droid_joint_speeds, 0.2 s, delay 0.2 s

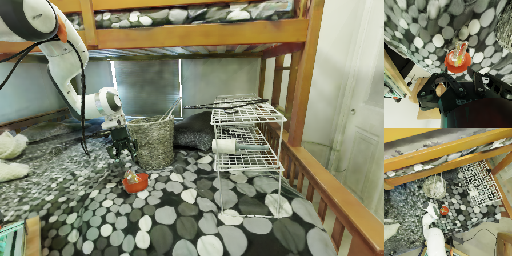R joints 33 26 9 -115 -26 126 138, 447 315 119, 3 -34 -94, 98 18 -3, 63. Camera 224 -488 528, 57 77 -30, 80 -60 -1

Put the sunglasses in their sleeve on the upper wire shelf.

[-0.01, 0.01, 0.02, 0.01, -0.01, 0.00, 0.01, 0.30]
